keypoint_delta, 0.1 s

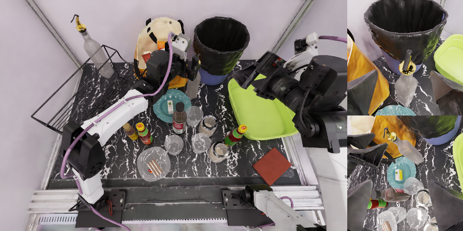R 217 396 315, -28 35 90, 85 53 6, 86. L 57 481 475, 64 7 77, 77 -1 -64, 86. Camera 780, -2 90 43, 100 2 0

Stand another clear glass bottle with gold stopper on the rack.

R500500500 L492527484502489500493487503
